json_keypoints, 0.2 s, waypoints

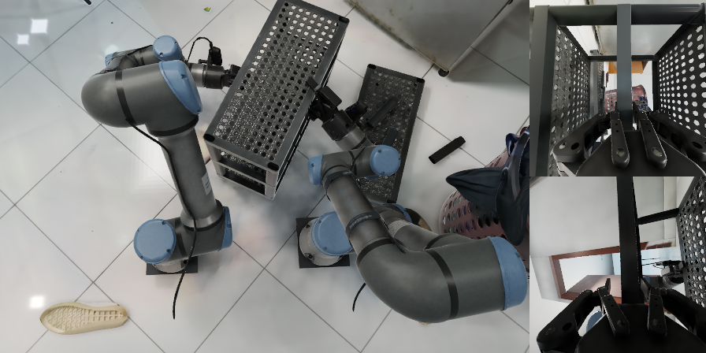R 394 -177 365, 71 63 31, 16 30 -94, 61. L 510 -53 195, -15 -99 0, 0 0 100, 27. Camera -123 -33 1273, 28 -3 -96, -4 -100 1
{"right": {"points": [308.8, -252.9, 327.6, 387.5, -189.0, 403.6, 400.1, -165.0, 327.2]}, "left": {"points": [527.7, 65.5, 195.3, 510.1, -53.2, 218.7, 510.3, -53.2, 171.8]}}

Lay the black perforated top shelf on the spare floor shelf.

{"right": {"points": [305.0, -250.6, 328.0, 383.8, -186.8, 403.9, 396.4, -162.9, 327.5]}, "left": {"points": [527.6, 65.6, 195.0, 510.2, -53.2, 205.2, 510.3, -53.2, 184.8]}}
